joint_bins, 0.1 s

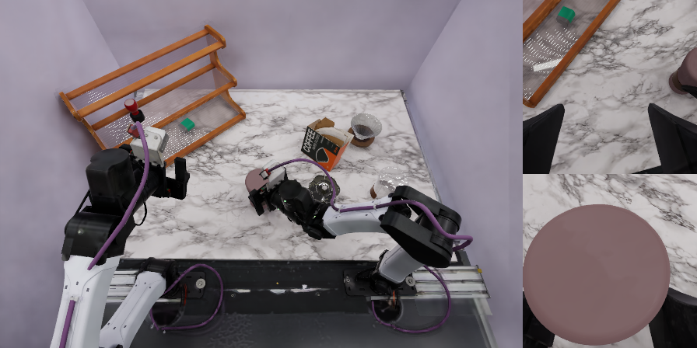R joints 57 95 36 39 16 4, 269 37 78, 71 62 -34, 66 -75 0, 80. L joints -8 39 59 -46 6 5, 224 261 277, 86 -22 -45, -27 -96 -3, 89. Camera -112 44 852, 49 -1 -87, -1 -100 0

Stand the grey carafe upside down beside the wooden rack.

128 128 128 127 128 128 110 128 128 128 128 128 127 254
